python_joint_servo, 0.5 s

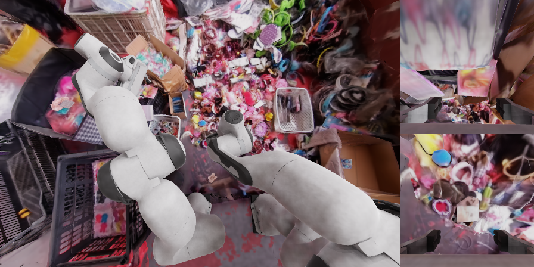R joints 48 14 -15 -138 16 144 46, 390 55 115, -16 3 -99, 32 -95 -8, 78. L joints 17 45 18 -65 -28 89 7, 641 475 243, -12 -39 -91, 96 -27 -1, 78. Camera 280 154 859, 19 4 -98, 1 -100 -4
right.servo_j([0.844, 0.247, -0.257, -2.407, 0.288, 2.508, 0.802])
right.gripper.move(0.078)
left.servo_j([0.290, 0.792, 0.307, -1.137, -0.493, 1.561, 0.115])
left.gripper.move(0.078)

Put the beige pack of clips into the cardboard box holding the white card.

right.servo_j([0.847, 0.282, -0.256, -2.380, 0.294, 2.517, 0.800])
left.servo_j([0.306, 0.824, 0.293, -1.085, -0.499, 1.566, 0.082])
